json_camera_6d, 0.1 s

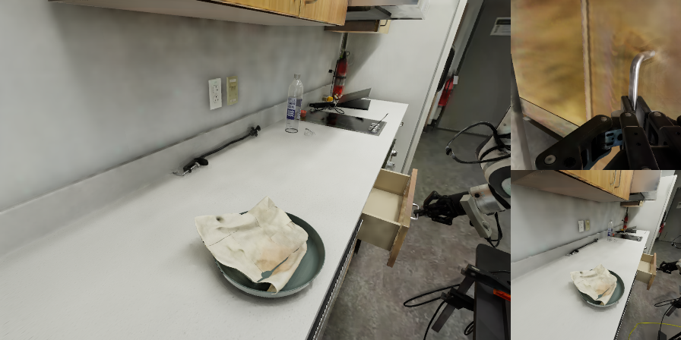R 602 159 924, -66 35 67, -51 -86 -6, 9. Camera 633, 3 -88 -47
{"arm": {"position": [0.602, 0.159, 0.924], "rotation": [-0.555, 0.375, -0.743, -0.507, -0.860, -0.055], "gripper": 0.009}}

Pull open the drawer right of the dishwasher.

{"arm": {"position": [0.615, 0.163, 0.916], "rotation": [-0.536, 0.376, -0.756, -0.518, -0.854, -0.058], "gripper": 0.000}}
